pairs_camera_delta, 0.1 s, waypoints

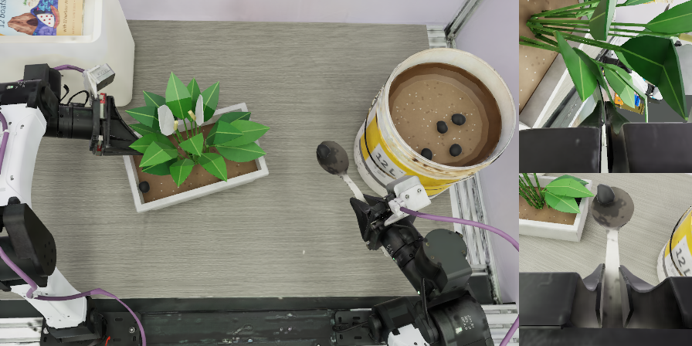R 175 48 813, -46 -72 52, 89 -41 21, 15. L -221 -50 877, 91 4 41, 41 -25 -88, 0. Camera 1054, 4 -31 -95

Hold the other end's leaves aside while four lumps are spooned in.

R: position x=+4 y=-6 z=+2 rotation rx=+0.5 ry=+1.7 rz=+9.7 grip=-15 | L: position x=+0 y=+0 z=+0 rotation rx=+0.1 ry=+0.2 rz=+0.1
